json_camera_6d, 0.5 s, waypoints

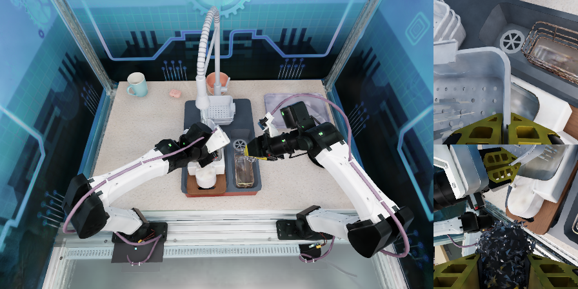R 106 29 752, -78 27 57, 62 19 76, 31. L -13 16 872, 44 -6 90, 50 84 -19, 3. Camera 940, -1 -50 -86
{"right": {"position": [0.106, 0.029, 0.752], "rotation": [-0.099, -0.943, 0.318, 0.620, 0.191, 0.761], "gripper": 0.031}, "left": {"position": [-0.013, 0.016, 0.872], "rotation": [0.743, -0.535, -0.402, 0.504, 0.843, -0.190], "gripper": 0.003}}

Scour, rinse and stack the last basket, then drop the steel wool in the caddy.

{"right": {"position": [0.106, 0.029, 0.752], "rotation": [-0.099, -0.943, 0.317, 0.620, 0.191, 0.761], "gripper": 0.000}, "left": {"position": [-0.031, -0.033, 0.886], "rotation": [0.747, -0.382, -0.544, 0.368, 0.919, -0.140], "gripper": 0.000}}
